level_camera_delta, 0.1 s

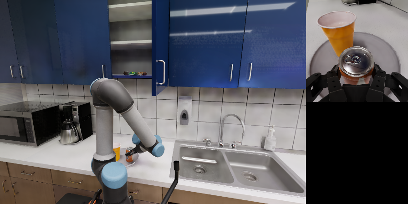R -176 608 1047, -71 55 44, 53 1 85, 54. Camera 681, 0 20 98, 100 0 0

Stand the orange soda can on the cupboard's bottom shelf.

R500499500500500499460
